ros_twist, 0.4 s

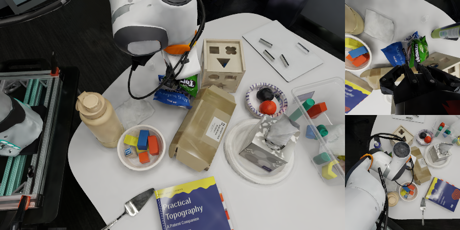R 531 96 141, 6 11 -99, 53 84 13, 26. Camera 479 -322 739, 3 45 -89, 100 -7 0

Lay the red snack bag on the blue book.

twist: {linear: {x: 0.002, y: -0.001, z: 0.000}, angular: {x: 0.00, y: 0.00, z: 0.00}}
gripper: {position: 0.027}
